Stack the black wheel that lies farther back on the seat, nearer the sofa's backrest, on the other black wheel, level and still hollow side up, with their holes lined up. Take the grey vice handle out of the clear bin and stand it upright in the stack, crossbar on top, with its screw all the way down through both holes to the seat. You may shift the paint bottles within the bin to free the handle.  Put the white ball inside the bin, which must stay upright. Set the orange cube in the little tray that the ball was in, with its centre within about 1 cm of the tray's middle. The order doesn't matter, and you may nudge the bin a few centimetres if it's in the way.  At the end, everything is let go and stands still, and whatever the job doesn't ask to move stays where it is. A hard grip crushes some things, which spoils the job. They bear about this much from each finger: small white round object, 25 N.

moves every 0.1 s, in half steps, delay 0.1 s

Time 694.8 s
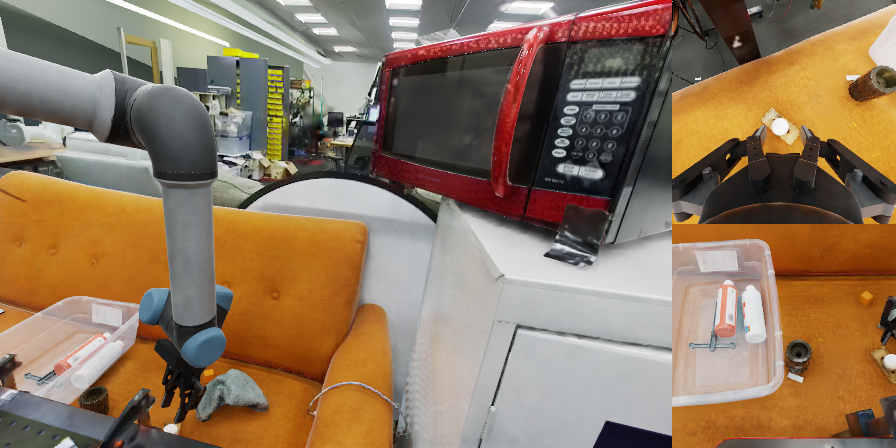C521 R419683396472588463421500561054

R502504492
R498504493
R497504495
R495504495
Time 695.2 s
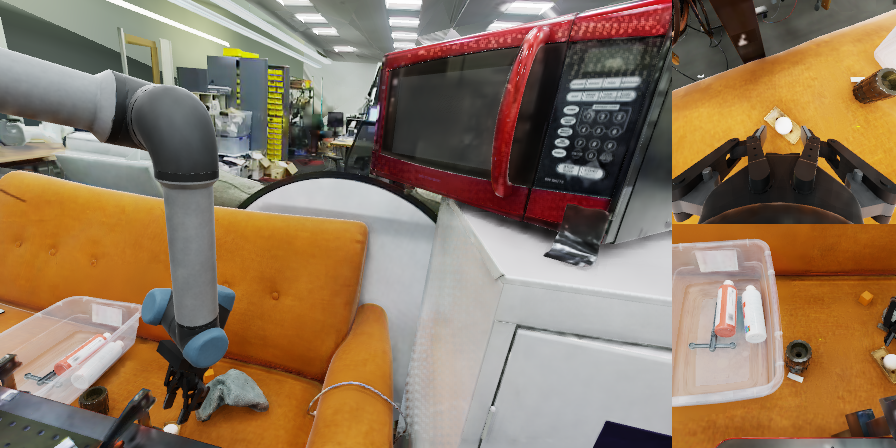C521 R420683395472589463420500559054

R495504495
R497502497
hold
hold
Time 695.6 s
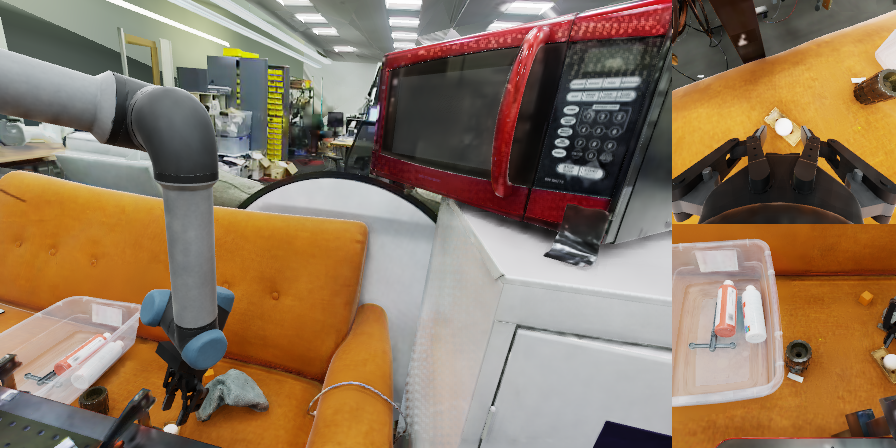C521 R419683395472588463420500559054

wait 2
R497510497
R494522492
R492532490
R493540488
R493542488
